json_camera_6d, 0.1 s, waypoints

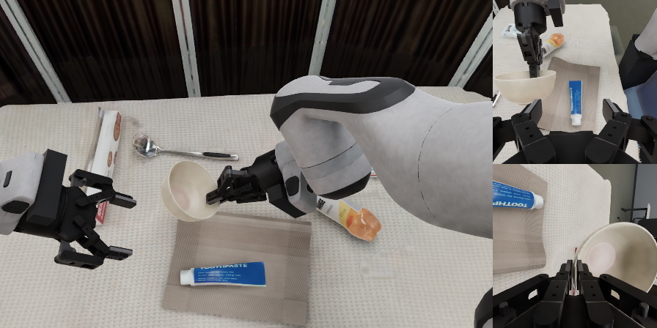R -56 64 776, -83 38 41, -55 -38 -74, 6. L -187 99 631, 73 31 61, 7 86 -51, 74. Camera 878, 0 -51 -86
{"right": {"position": [-0.056, 0.064, 0.776], "rotation": [0.127, 0.840, -0.528, -0.550, -0.383, -0.742], "gripper": 0.006}, "left": {"position": [-0.187, 0.099, 0.631], "rotation": [0.680, -0.411, -0.607, 0.066, 0.859, -0.508], "gripper": 0.074}}

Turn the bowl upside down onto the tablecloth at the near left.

{"right": {"position": [-0.038, 0.079, 0.749], "rotation": [0.083, 0.854, -0.513, -0.260, -0.479, -0.839], "gripper": 0.000}, "left": {"position": [-0.163, 0.081, 0.659], "rotation": [0.434, -0.487, -0.758, 0.057, 0.855, -0.516], "gripper": 0.074}}
